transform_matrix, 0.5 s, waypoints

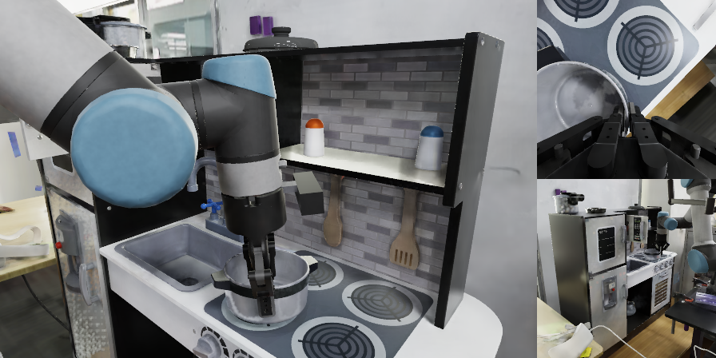R 523 -235 48, 6 -8 -99, -77 -64 0, 5. Camera 202 -496 328, 75 60 -27, 62 -78 0
matrix: 0.635 -0.770 0.062 0.523 -0.766 -0.638 -0.079 -0.235 0.101 0.003 -0.995 0.048; gripper: 0.005

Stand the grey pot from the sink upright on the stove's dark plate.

matrix: 0.636 -0.770 0.056 0.513 -0.766 -0.638 -0.074 -0.233 0.092 0.004 -0.996 0.081; gripper: 0.085
